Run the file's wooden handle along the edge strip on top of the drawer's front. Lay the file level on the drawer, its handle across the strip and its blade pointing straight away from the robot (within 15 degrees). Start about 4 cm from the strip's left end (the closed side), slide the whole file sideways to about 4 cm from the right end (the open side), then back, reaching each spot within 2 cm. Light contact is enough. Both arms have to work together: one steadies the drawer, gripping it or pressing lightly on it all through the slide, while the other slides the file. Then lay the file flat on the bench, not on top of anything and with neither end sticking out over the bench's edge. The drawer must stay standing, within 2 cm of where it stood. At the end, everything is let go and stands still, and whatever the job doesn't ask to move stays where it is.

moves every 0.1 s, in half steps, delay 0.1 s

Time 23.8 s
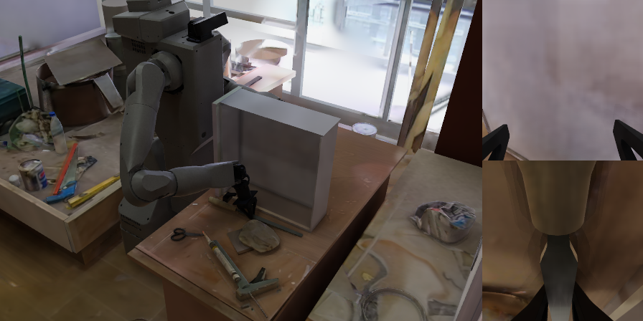C534 R511822619529594484548500588019e412742563 L540757678491504400400500509089e466765806

R501504502
R499504503
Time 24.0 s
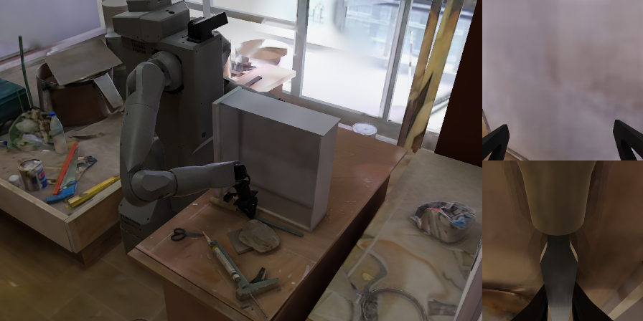C534 R512822619530594484548500588019e412743563 L540757678491504400400500509089e466765806

R498502504
R498502504
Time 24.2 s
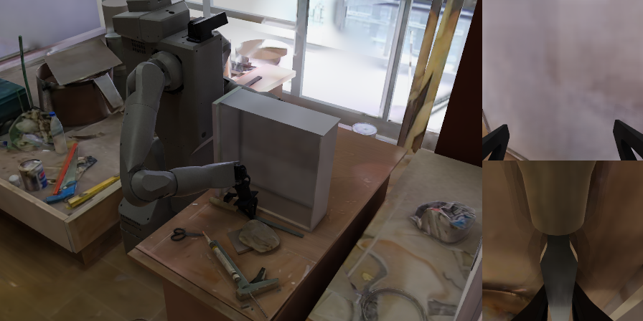C534 R512822619530594484548500588019e412743564 L540757678491504400400500509089e466765806

R496502505
R498502504
R498500504
hold
R499500503501500502514
R499500503501500502514
R499500503500500500512
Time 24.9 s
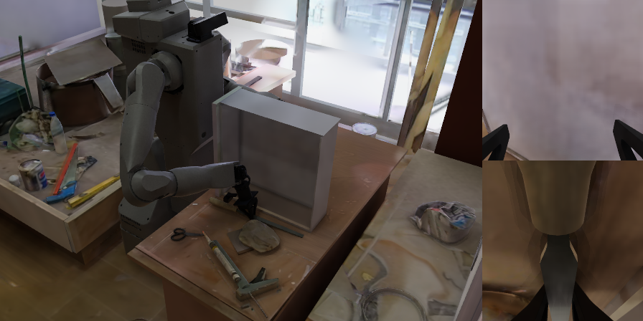C534 R512822619530594484548500588024e412743564 L540757678491504400400500509089e466765806

hold
hold
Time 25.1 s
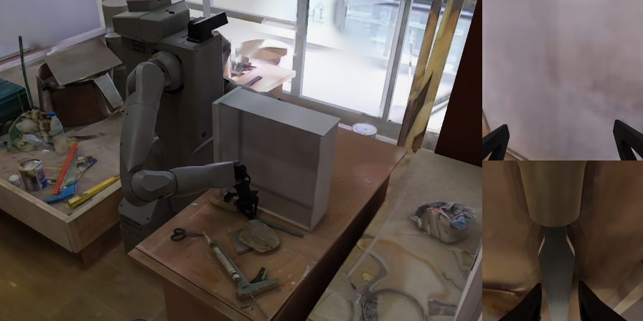C534 R512822619530594484548500588031e412743564 L540757678491504400400500509089e466765806

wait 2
R498482497500500500505
R497464495500500500505
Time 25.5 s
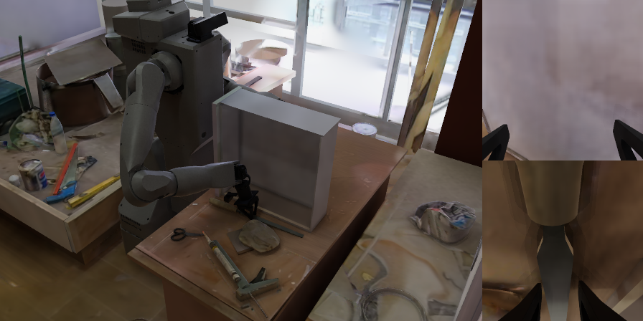C534 R512821619530594484548500588031e412743563 L540757678491504400400500509089e466765806

R496438493500500500540
R498420482497500499540
